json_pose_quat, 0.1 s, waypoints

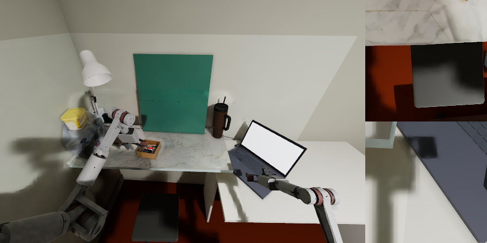R 581 -387 107, 73 2 -68, 1 -100 -2, 78. L 706 244 177, 33 -3 -94, -9 -100 0, 78. Base. Camera 110 -2 774, 82 -2 -57, -2 -100 0
{"right": {"position": [0.581, -0.387, 0.107], "rotation": [0.012, -0.917, -0.002, -0.398], "gripper": 0.078}, "left": {"position": [0.706, 0.244, 0.177], "rotation": [0.006, 0.984, -0.044, 0.170], "gripper": 0.078}, "base": [0.000, 0.000, 0.000]}

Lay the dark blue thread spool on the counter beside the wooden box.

{"right": {"rotation": [0.011, -0.917, -0.001, -0.398]}, "left": {"position": [0.706, 0.246, 0.177], "rotation": [0.005, 0.985, -0.041, 0.170]}, "base": [0.018, -0.009, 0.000]}
